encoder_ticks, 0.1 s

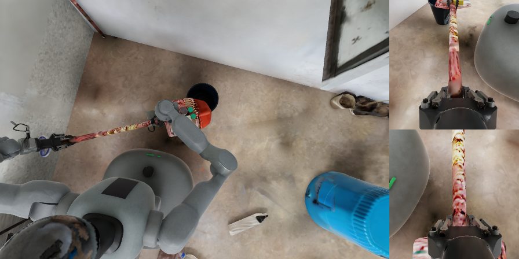R joints -7 66 -43 88 -15 -29 -79, 385 39 259, -15 28 -95, 88 48 0, 31. L joints 56 26 49 -106 -46 -36 21, 172 431 327, 29 -53 -80, -88 -48 0, 31. Camera 314 -207 1484, 7 2 -100, 25 -97 0
1968,2803,1563,3054,1873,1715,1147,31,2685,2348,2602,843,1524,1638,2290,31

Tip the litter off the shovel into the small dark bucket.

1999,2863,1550,3000,1884,1750,1137,0,2656,2389,2668,827,1511,1618,2278,0
